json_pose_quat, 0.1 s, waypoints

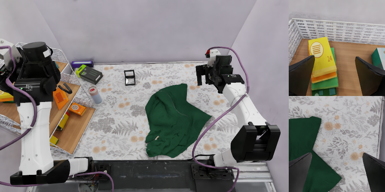R 428 -313 228, 78 -2 -63, 10 -98 14, 92. L 229 474 488, 18 98 -8, 98 -18 1, 79. Camera -121 7 903, 55 2 -84, 0 -100 -3
{"right": {"position": [0.428, -0.313, 0.228], "rotation": [0.044, 0.900, 0.075, 0.428], "gripper": 0.092}, "left": {"position": [0.229, 0.474, 0.488], "rotation": [0.430, -0.563, -0.473, -0.524], "gripper": 0.079}}

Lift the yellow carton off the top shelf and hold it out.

{"right": {"position": [0.428, -0.314, 0.228], "rotation": [0.045, 0.899, 0.075, 0.428]}, "left": {"position": [0.214, 0.482, 0.489], "rotation": [0.462, -0.548, -0.488, -0.499]}}
